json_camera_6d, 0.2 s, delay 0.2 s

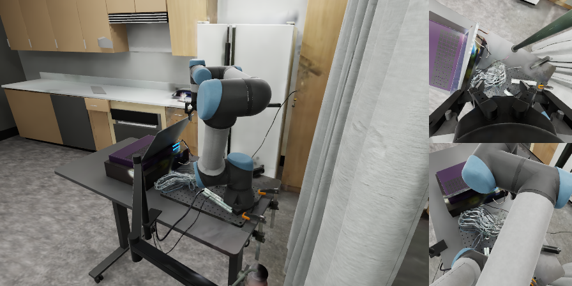R -79 -121 1289, 1 90 44, 100 2 -7, 85. Camera 746, 0 -91 -41
{"arm": {"position": [-0.079, -0.121, 1.289], "rotation": [0.070, -0.437, 0.897, 0.997, 0.020, -0.068], "gripper": 0.085}}

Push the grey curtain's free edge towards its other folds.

{"arm": {"position": [-0.101, -0.117, 1.247], "rotation": [-0.170, -0.372, 0.912, 0.985, -0.094, 0.145], "gripper": 0.085}}
